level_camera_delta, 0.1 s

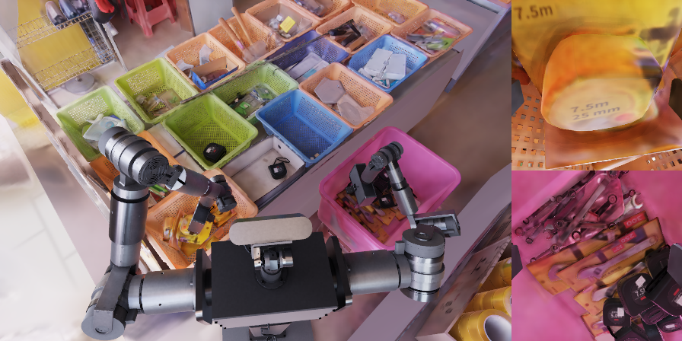R 401 1183 571, -3 100 2, -11 -2 99, 80. L -247 1075 418, -38 92 -7, -20 -16 -97, 80. Camera 1176, -2 86 51, 100 2 0

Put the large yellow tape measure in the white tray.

R500500502500500500500 L496506500499500500500
